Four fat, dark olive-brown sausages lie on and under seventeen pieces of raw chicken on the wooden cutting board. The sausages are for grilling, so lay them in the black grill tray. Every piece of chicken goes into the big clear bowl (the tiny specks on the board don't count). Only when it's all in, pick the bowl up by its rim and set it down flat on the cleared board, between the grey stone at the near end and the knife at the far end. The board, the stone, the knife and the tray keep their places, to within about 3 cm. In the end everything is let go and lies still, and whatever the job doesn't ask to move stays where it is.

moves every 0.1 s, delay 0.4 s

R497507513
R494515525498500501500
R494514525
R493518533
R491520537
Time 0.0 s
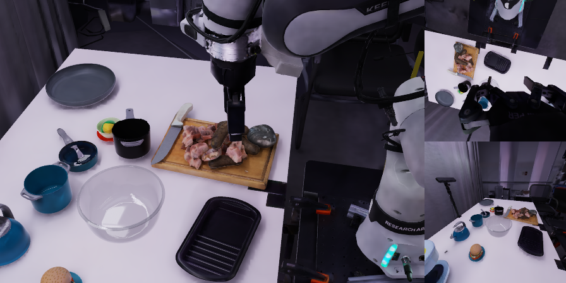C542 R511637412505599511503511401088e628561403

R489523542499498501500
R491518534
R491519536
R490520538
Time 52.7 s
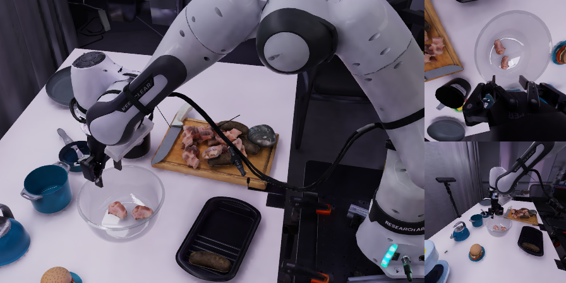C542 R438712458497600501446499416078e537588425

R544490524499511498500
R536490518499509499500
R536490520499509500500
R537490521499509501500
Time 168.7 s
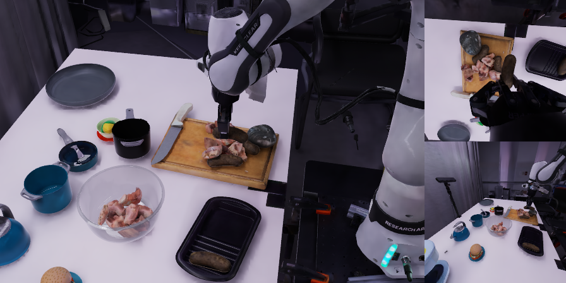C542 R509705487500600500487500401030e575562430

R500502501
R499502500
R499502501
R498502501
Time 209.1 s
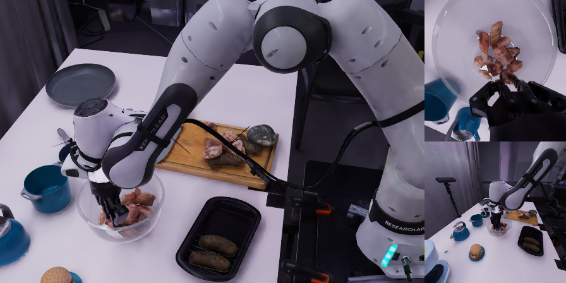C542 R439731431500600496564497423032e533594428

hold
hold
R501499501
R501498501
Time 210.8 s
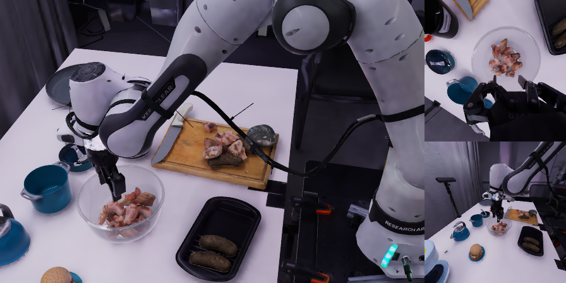C542 R441710444498600503557504418064e542583427

R527496523497508499500
R526496525497508500500
R526496526497508500500
R528496531497509501500
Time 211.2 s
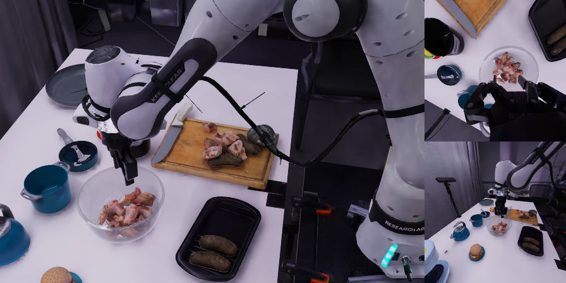C542 R448708453500600503550502414064e546579429

R523496524497507501500
R523496525497507501500
R524496526497507501500
R526496530497508501500
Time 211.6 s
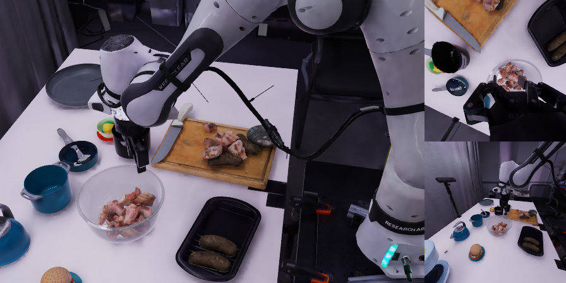C542 R455708463501600502543502410064e549577432

R521497523497506501500
R522497525497506501500
R523497526497506501500
R525497531497507501500
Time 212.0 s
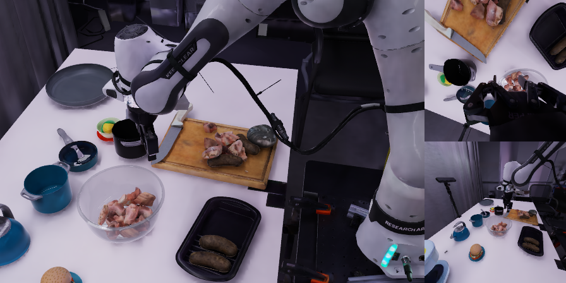C542 R461707474501600502534502406064e552576434

R521497524497505501500
R522497525497505501500
R522497526497506501500
R525497530497507501500
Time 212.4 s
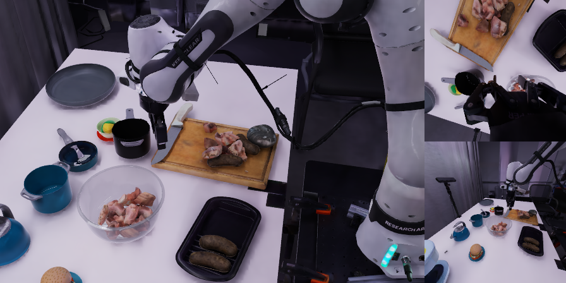C542 R467706484501600502525502403064e554575437

R520497523497505501500
R521497524497505501500
R521496526497506502500
R523496531497507502500
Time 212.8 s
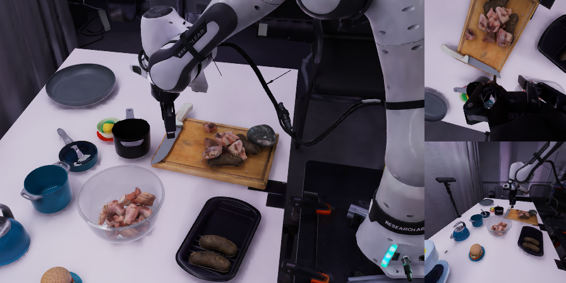C542 R473706494501600502517502401064e556575439

R518496525497505501500
R518497527497505501500
R517497528497505501500
R518497530496506501500
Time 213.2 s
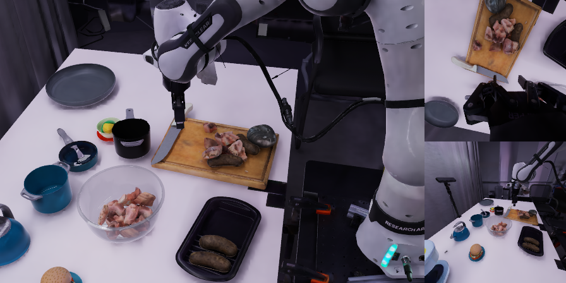C542 R480705504501600502508502400064e558575442

R515499526496505501500
R513500523496504501500
R510502519496503501500
R508503516496502500500
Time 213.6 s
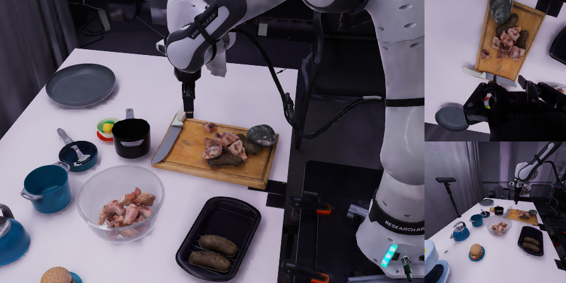C542 R486704514500600503500503400064e560575444

R507504514495502500500
R505505512495501500500
R503505510495501500500
R502505508496500500500
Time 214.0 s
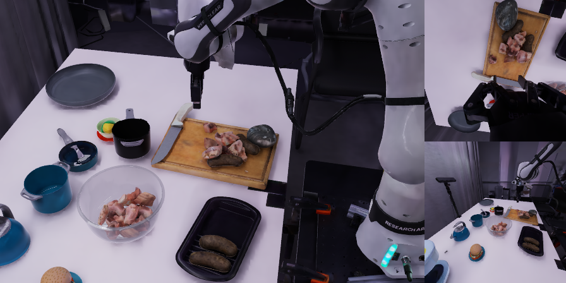C542 R491703521500600504494504400064e561575446

R502505507496500500500
R502505507496500501500
R502504507495500501500
R501504505495500501500
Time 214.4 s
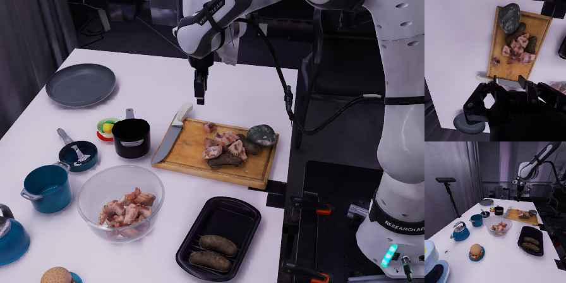C542 R493702525500600504491504401064e562576447

R500505503495499500500
R498505500496498500500
R497505498496497500500
R497505498496497500500
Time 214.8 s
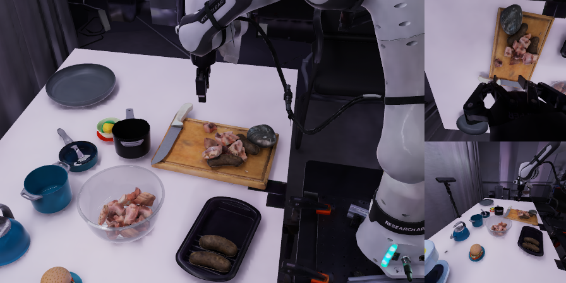C542 R495702528500600504488504401064e562576448

R497505498496497500500
R497504499496498501500
R497503500
R499502500
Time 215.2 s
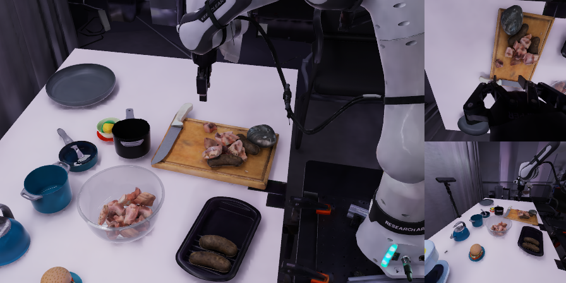C542 R495702528500600503489503401064e562577449

hold
hold
R499499498
R500499498
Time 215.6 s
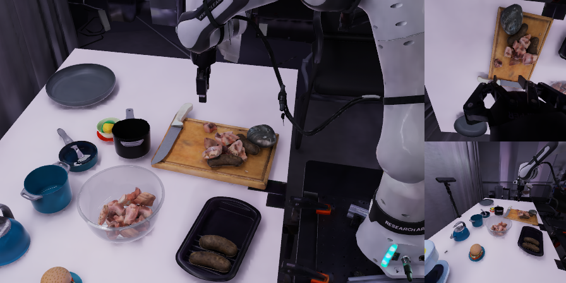C542 R495704528500600500490500400064e561578450

R500499499
hold
hold
hold
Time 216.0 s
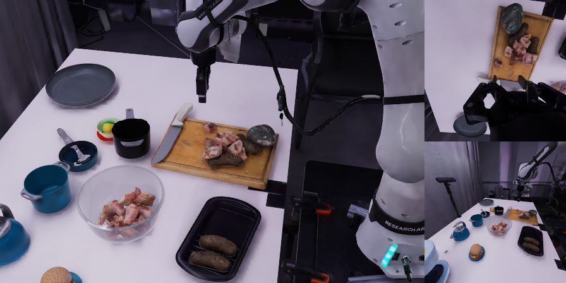C542 R494704528500600499491499400064e561578450

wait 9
R505512504
R509526509
R509526510
R508537512
R506545514
R503537511
R500542510
R497545509502499501500
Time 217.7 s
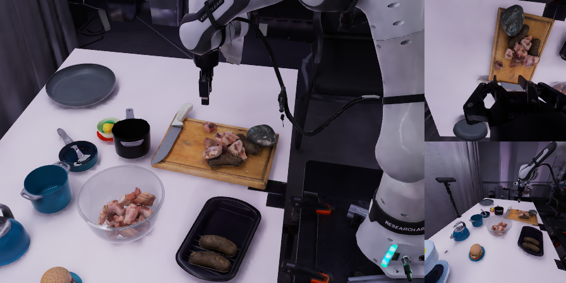C542 R497708529501600498489498401064e560580452

R495536508
R494541508
R494545508
R494537509
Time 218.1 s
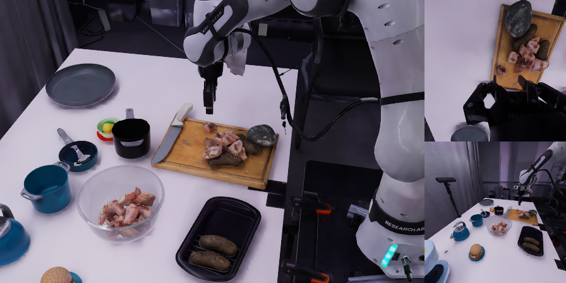C542 R500719530501600498489498401064e558584456

R494535509
R494532509
R494526509
R494522508502498501500
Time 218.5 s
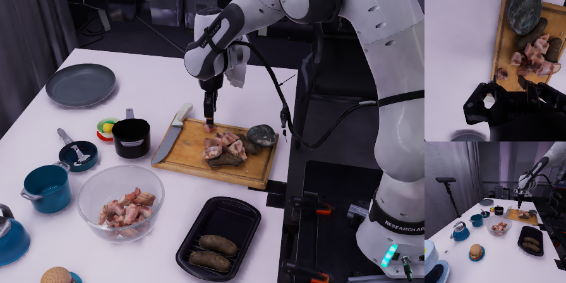C542 R500729530501600498489498401064e556589458

R494516508502498501500
R494512508502498501500
R495509508502498501500
R495508507502498501500
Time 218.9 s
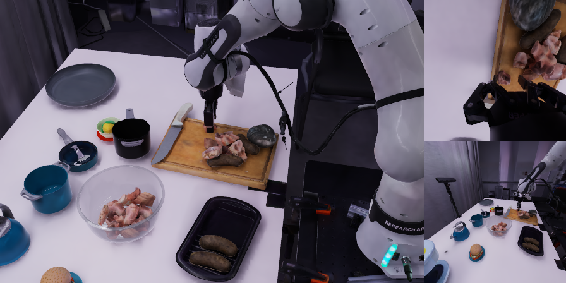C542 R500735530501600498489498401064e554593461

R496507507502498501460
R496508506502498501460
R497507505502499501460
R498506504501499501460
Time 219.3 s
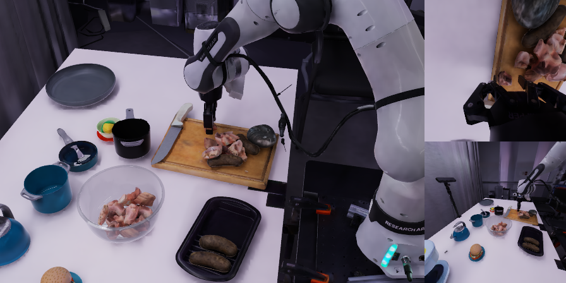C542 R499736531501600498489498401064e553595461

R499503502501499500460
R499503502501500500467
R499503501500500500468
R499503501500500500468
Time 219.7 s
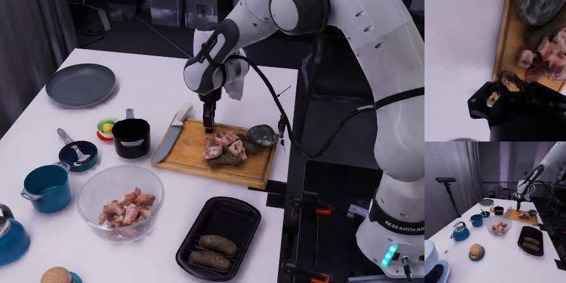C542 R499737532500600500490500401034e553595462

R499503501500500500468
R500503501
R500503501
R500503501
R500503501
R500496501
R500488501
R500472501
R501457500
R500437493
R501422486
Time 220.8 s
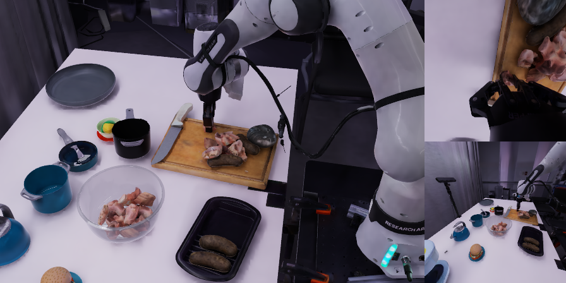C542 R498737532500600500490500400032e553595462

R494422467
R488429449
R486449438499501497490
R487465436499502497490
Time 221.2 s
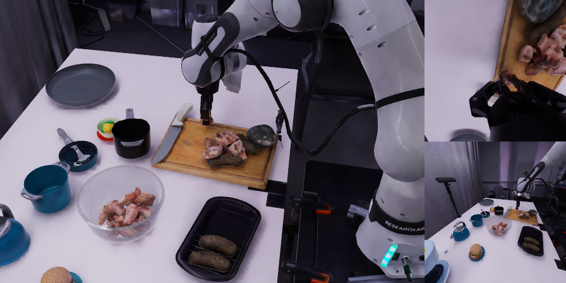C542 R495727535498600501490501400032e555591459

R492477441499502496490
R500484456499503496490
R503485464499503496490
R505485470500503496490
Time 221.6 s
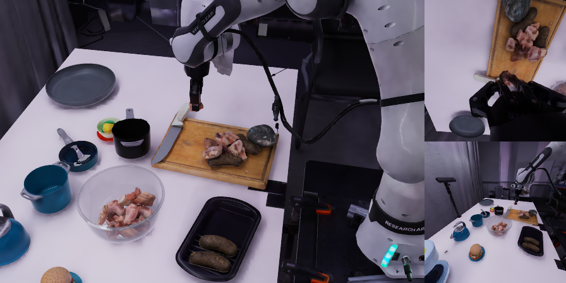C542 R486711523497600501492501400032e557582451

R505485472500503496490
R505485474500503497490
R506485476500503497490
R508486479500502497490
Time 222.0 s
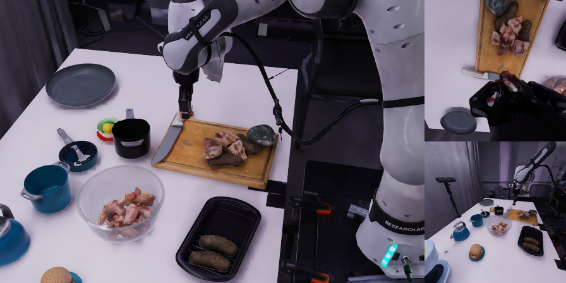C542 R481709513497600500492500400032e556579446

R509487481500502497490
R510487482500502496490
R510487482500503496490
R509487482500503496490
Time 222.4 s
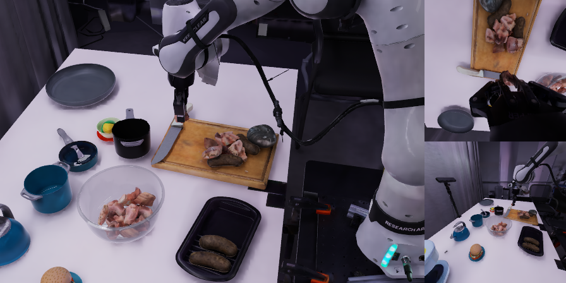C542 R478708508497600500492500400032e556578444

R511487484500503497490
R513488486500502497490
R514488489500502496490
R514489490500502496490
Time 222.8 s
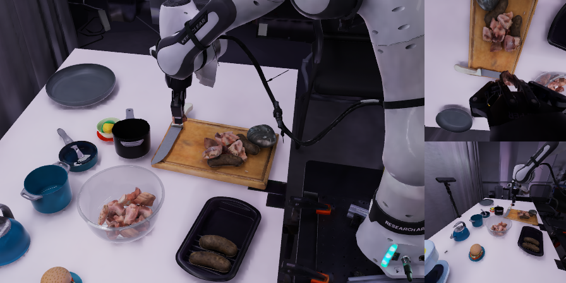C542 R477708506497600500492500400032e556577443

R514489490500502496490
R514489490500503497490
R512489491500502497490
R509491493
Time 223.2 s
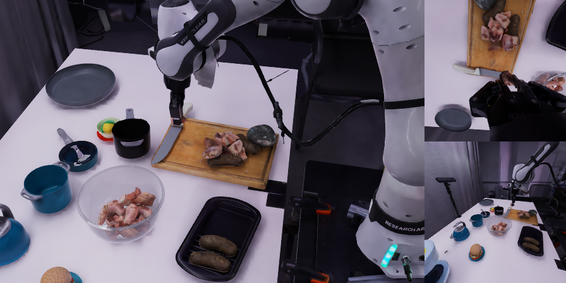C542 R476707505497600500492500400032e556577442

R506495496
R502499499
R500502501
R499504502
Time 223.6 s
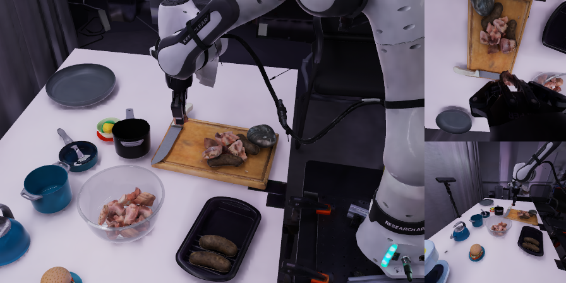C542 R479705503500600500490500400032e557575441

R498503503
R498503503
R498503503
R498503503
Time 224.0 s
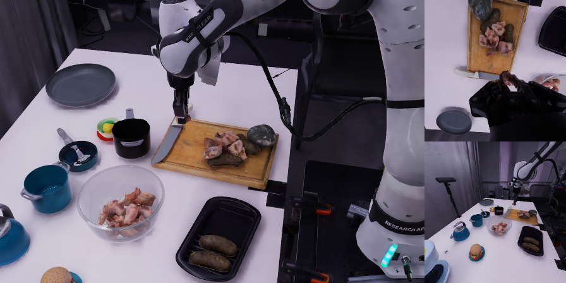C542 R480704502500600500490500400032e558574440

R498503503
R498502503
R497502503
R496501503
R496500502
R497500502
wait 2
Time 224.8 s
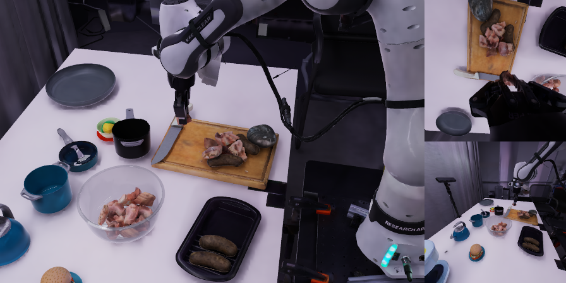C542 R481705502501600500490500401032e558574440

hold
hold
hold
R491501488
